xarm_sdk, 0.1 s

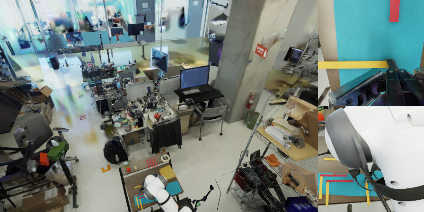R 534 45 20, -1 0 -100, 100 0 -1, 0. Camera -528 370 2040, 77 -27 -57, -33 -95 0
arm.set_servo_cartesian([534.3, 44.7, 20.4, -179.4, 0.1, 89.7])
arm.set_gripper_position(0)

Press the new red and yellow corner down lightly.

arm.set_servo_cartesian([535.9, 44.3, 18.7, -179.6, 0.2, 90.1])
arm.set_gripper_position(1)
